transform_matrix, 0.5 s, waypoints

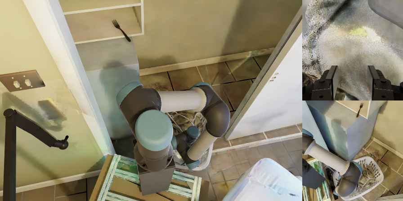R 243 -284 134, 5 7 -100, 3 100 7, 33. Camera -303 78 1645, 55 -12 -83, -21 -98 0
matrix: -0.998 0.027 0.054 0.243 0.031 0.997 0.069 -0.284 -0.052 0.070 -0.996 0.134; gripper: 0.033

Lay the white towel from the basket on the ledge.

matrix: -0.999 0.010 0.036 0.244 0.013 0.997 0.070 -0.283 -0.035 0.071 -0.997 0.121
